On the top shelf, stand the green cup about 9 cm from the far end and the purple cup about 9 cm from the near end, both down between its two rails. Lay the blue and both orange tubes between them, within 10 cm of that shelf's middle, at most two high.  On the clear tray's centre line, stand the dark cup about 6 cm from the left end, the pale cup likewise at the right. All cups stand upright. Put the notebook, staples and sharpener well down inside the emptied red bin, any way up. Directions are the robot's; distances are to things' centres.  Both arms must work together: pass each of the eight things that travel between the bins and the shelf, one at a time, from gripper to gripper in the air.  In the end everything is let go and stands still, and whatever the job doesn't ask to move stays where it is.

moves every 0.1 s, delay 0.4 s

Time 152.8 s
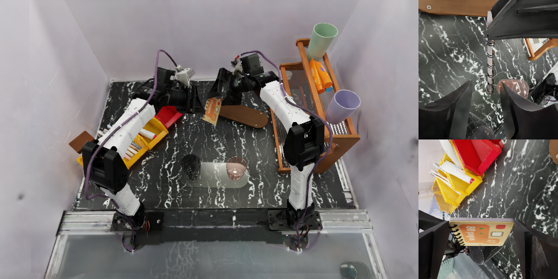C560 R502683404427559534566573516081 L491681389570560540572445457033

L506501502
L506501501501499500467
L505501501501499500467
L505501501501500500478
L501502501
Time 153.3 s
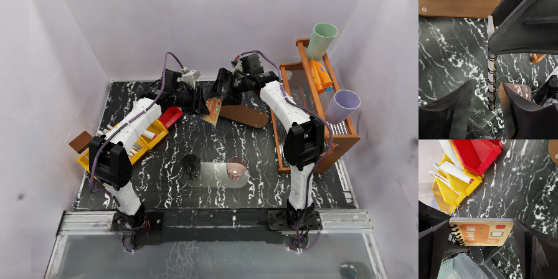C560 R502683405427559535566573516081 L494685390570561538572445456033

L501502501
L501502501
R500501500499500500514 L501502501
R500501500499500500510 L501502501
R500501500499500500510 L501502501
hold
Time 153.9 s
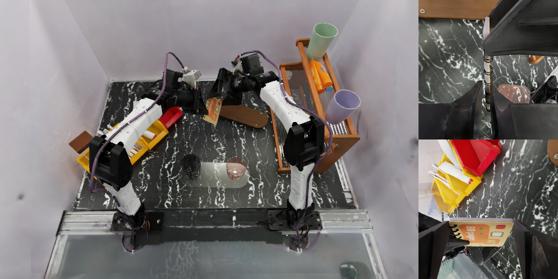C560 R503683405427559535567573516081 L495685390570560539571445456005

L498500499
L498499498
L499499498
R514495495503497497500 L500499497
R529490489505494493500 L500499497
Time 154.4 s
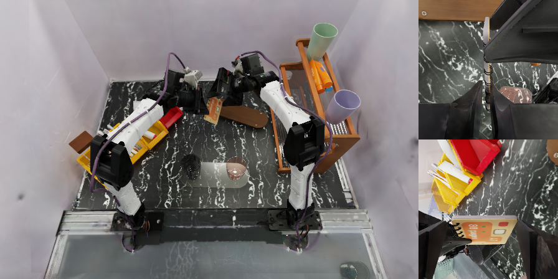C560 R503684404427559534567573515090 L496686391569560540572447456005

R541493493514489485500 L487500502494492501496
R550494501523485479500 L473501507490484502496
R548496508528484476500 L460500514488477504496
R540499510528484476500 L452498519488473505496
R532501510525483477500 L453494521490473504496
R530502511523483477500 L457491521491474504496
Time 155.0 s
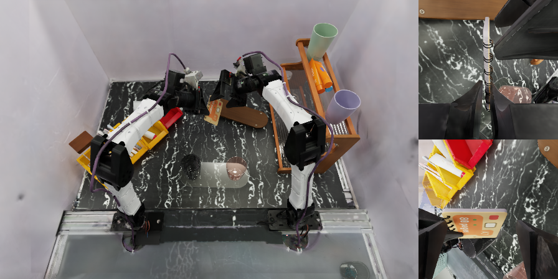C560 R509685403430564532571568520090 L496686391569561539573446458005

R530503512522483477500 L460493520492474503496
R532509515520484476500 L460495519492475503496
R534516515518484475500 L458499519492474503496
R534518516516483474500 L455500521491473504496
R533520517515483474500 L455499522492472503496
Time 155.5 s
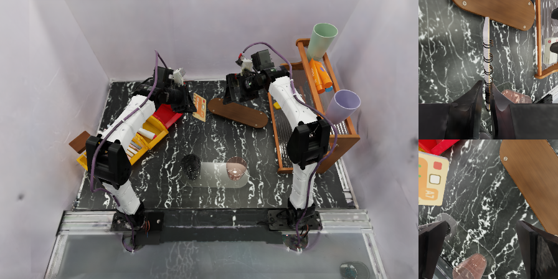C560 R521687407439571537577541549090 L482687396554569547582445485005

R532521518513483475500 L456499522493473503496
R533522517511482474495 L458500519494474502496
R534521517511481473495 L459500519494474502496
R533520517510481473495 L457502520494473501496
R532520515509481474500 L456503522494472501496
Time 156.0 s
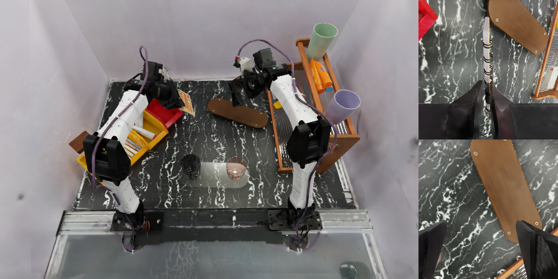C560 R530691411450577540572510569090 L468688403538575554584448513005

R532519515508480474500 L456506523494472500496
R534520516507479473500 L458507522494472500496
R535520516505479474500 L459513524494471499496
R534520516504480474500 L458517525494470498496
R534521515503479475500 L463517522495475499496
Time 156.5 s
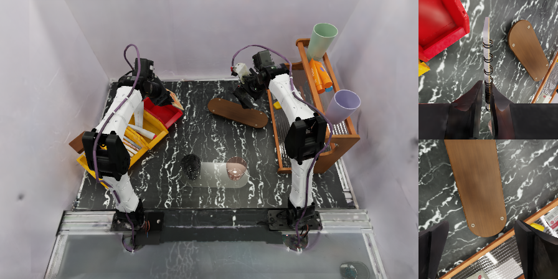C560 R539698416463584540555485582085 L455690410523579556577450539005

R534522514502479474500 L468514518496480499496
R534522514501478475495 L478504512499486500496
R534522514501478475495 L485495509501491501496
R534522514500477476495 L489490507502493502496
R534522514499476476500 L490490507502495502496
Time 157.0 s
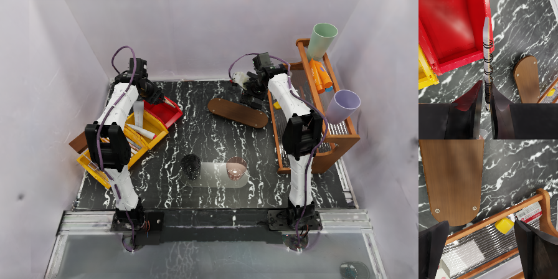C560 R547704421476589538531470590085 L445698417510584554563452562005

R534526515497474476500 L490491506502495502496
R535529515496473476500 L490493505501495502496
R537532515495472478500 L491495503500496502496
R538533513494472479500 L492498501500497501496
R534529511494477483500 L495501499
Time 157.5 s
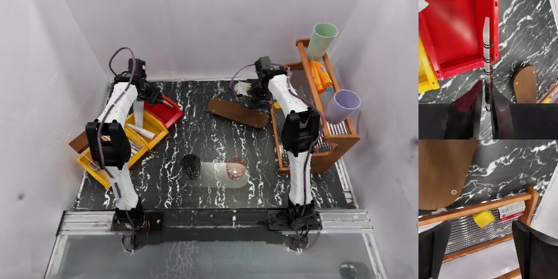C560 R558712426490593535495465593080 L441700419507585553557453567005

R528526509495483487500 L498503497
R517516506497489491500 L501503497
R510507504499493494500 L502502497
R506502503500496496500 L502502498
R505501502500497497500 L502502498
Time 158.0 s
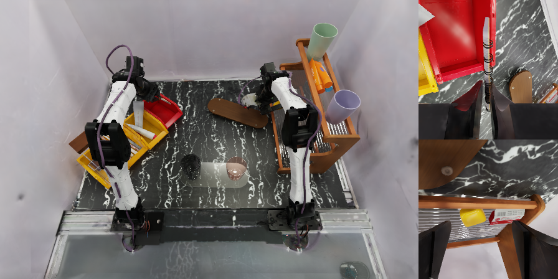C560 R568722431500596528464474590080 L439698421504584555555452569005

R505501501500498497500 L502502498
R505501501500499497500 L502502498
R505501501 L501502498
R504502500 L502501499
R503502500 L502499500
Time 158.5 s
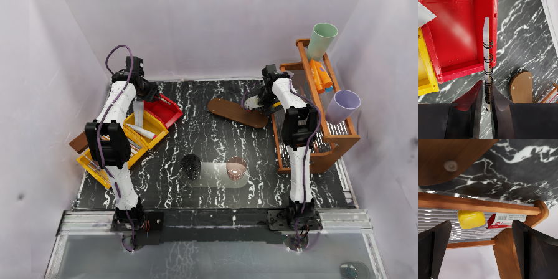C560 R571726432502597526455478587080 L439698421503584554555453569005

R502502500 L501498500
R501502499 L501498500
R500502499 L501498500
L501497501
L501497501
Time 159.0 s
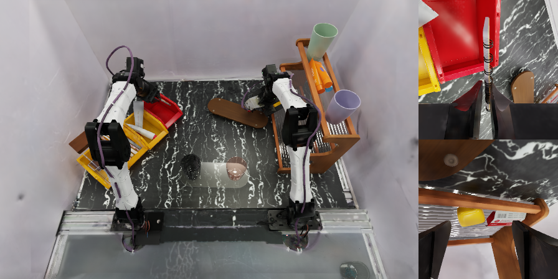C560 R572726432504596526454479586080 L439699420503584553555454570005

R499502499 L501497501
L501497501
L501497501
L501497501
L500497501
R499502499 L500497501
L500497501
R500502499 L501497501
L500497501
L500497501
L500497501
R505505498499502500500 L500509507503500500496
R511509497498505500500 L499521513504500500496
R516513496497506500500 L498536514504500500496
R519517494496507500500 L498547512
R519516494496506500500 L498548510500500500496
R515514495497505500500 L498546509
R512511496497504500500 L498543506498500501496
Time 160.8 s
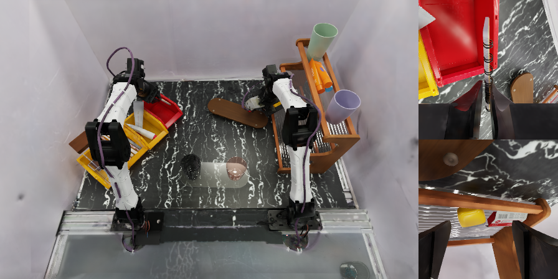C560 R573727433505596526455479587080 L439702422503583555555452569005

R510511496498504500500 L499544501496500501496
R508508496498503500500 L499535500496500501496
R506505497499503500500 L499528499497500500496
R504502498 L499521499
R503501498 L499519498
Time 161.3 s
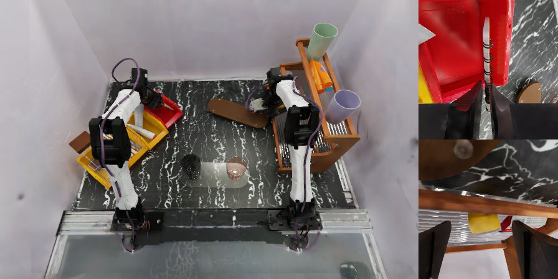C560 R579732431506597522459483590080 L439713424504582556555451568005

R503502498 L499518498497500500496
R503502497 L499518497496500501496
R502502498 L498517497496500501496
R502501498 L499514497497500501496
R502501498 L499508498
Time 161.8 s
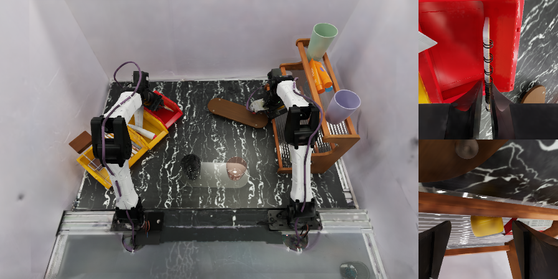C560 R580733431506598521460483590080 L439717424504583556555451568005

R502500498
R501501498 L499498502
R501501498 L500497501
L499498501
L500498501
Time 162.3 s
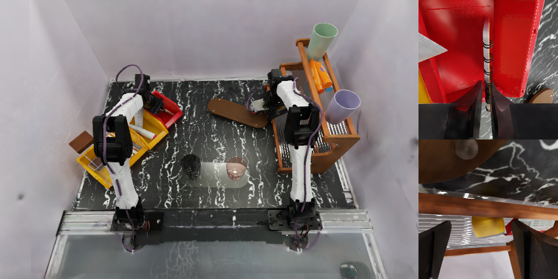C560 R580733431507598521461483591080 L439722423503585553555454570005

L500498501
L500498501
L500498501
L500498501
L499498501
L500498501
L500498501
L500498501
L500498501
L500498501
hold
L500498501500500499526
L500498501500500499526
L500498501500500500523
hold
L500501498
L500502498
L500502498
L500502498
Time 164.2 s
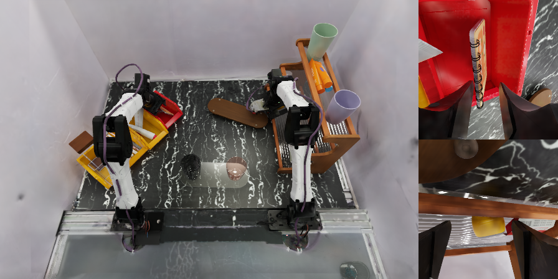C560 R580733431507598521462483591079 L439721424503584555555453569030

L500502498
L500502498
L500502498
L500501499
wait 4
R500499499
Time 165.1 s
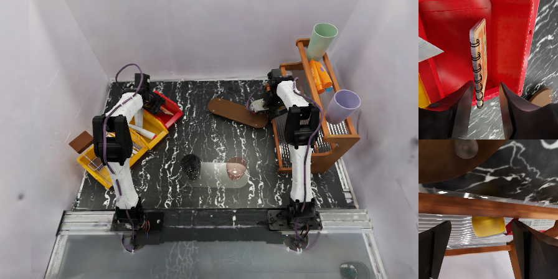C560 R580733431507598521462483591079 L439721423503584554555453569030

R500498499
R500498499499500500460 L500497496
R500498499499500500460 L500493493
R504494498500506495460 L500489490499500500500
R507489497502511491460 L499484487
R506486496503515488460 L499479485
R504484497504516487460 L499473484
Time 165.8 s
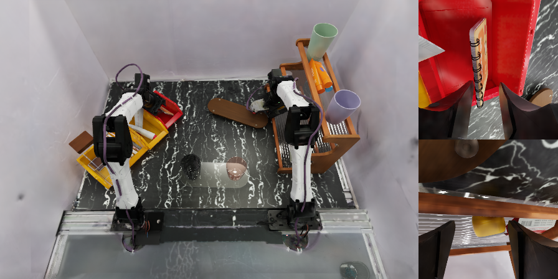C560 R581734431507598521462483591055 L439721423503584554555454569030

R497482497505515486460 L500464484502500499500
R492481498506514486490 L500461483
R491478499508513487490 L503461483501503499500
R492475500509513487490 L506461485501505498500
R489469503509510490490 L511462488502508497500
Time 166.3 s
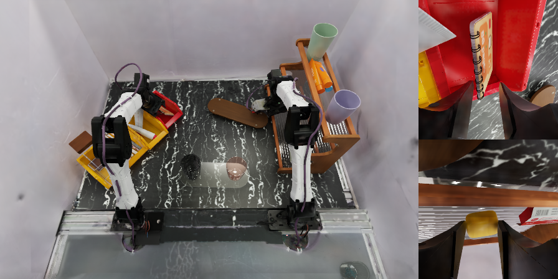C560 R585732429519596520474486596041 L438719420503586551555456571030

R486463504510508493490 L515464489503510496500
R470459506511504498490 L520467488503512495500
R457459503511501502490 L523469487503514494500
R446461499513510513490 L524469487504514494500
R441461496516520523490 L526469487504514494500
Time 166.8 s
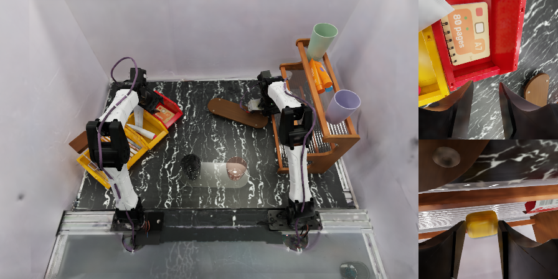C560 R583729427534592520486483598041 L439710417505586551557456569030

R443460494519533534490 L527468487505514494505
R446463492519541541490 L526467488505514494505
R453465490515540539490 L526467488506515494506
R456460492514537536490 L526467487506515494500
R456453494513534534490 L526468487506515494500
